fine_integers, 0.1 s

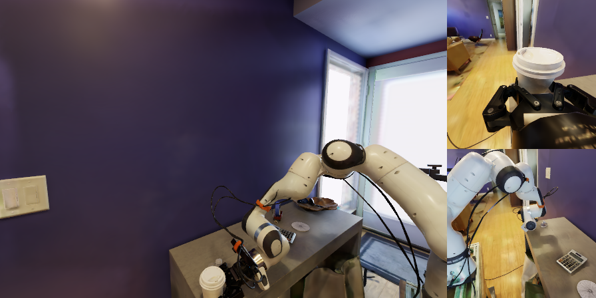R 570 373 45, 35 88 -31, 93 -37 0, 74. Camera 135 740 636, 70 -71 -13, -71 -70 -1
56998,37278,4501,-17527,-11898,-12674,7355

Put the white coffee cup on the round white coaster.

56919,37324,7964,-17503,-11881,-12646,7418
